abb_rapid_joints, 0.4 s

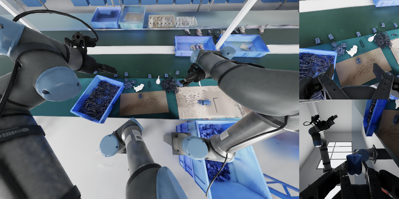R joints -96 -115 -94 -152 148 -92, 386 -194 268, -44 90 1, 0 0 -100, 35. L joints -49 -56 -113 -89 62 50, 388 240 385, 44 -24 -87, -26 -96 13, 87. Camera 71 1 759, 37 3 -93, 2 -100 -2
T_ROB_R: MoveAbsJ [-96.1,-114.8,-93.7,-152.5,148.0,-91.8], vmax, fine, tool0;
T_ROB_R: g_MoveTo 35.1;
T_ROB_L: MoveAbsJ [-49.0,-56.0,-113.1,-88.9,62.2,50.0], vmax, fine, tool0;
T_ROB_L: g_MoveTo 87.4;

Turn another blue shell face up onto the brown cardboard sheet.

T_ROB_R: g_MoveTo 0.0;
T_ROB_L: MoveAbsJ [-56.8,-58.9,-116.7,-97.3,45.7,69.0], vmax, fine, tool0;
